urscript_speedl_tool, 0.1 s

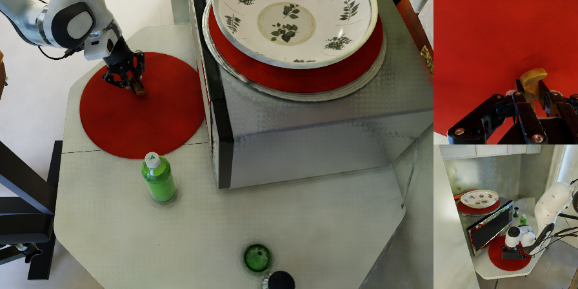R -238 889 643, 27 94 -20, 72 -6 69, 24. Camera 917, 0 89 45, 100 0 0

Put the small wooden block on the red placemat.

speedl(in_tool([0.009, 0.002, 0.010, 0.00, 0.00, 0.00]), a=5)
rq_move(238)
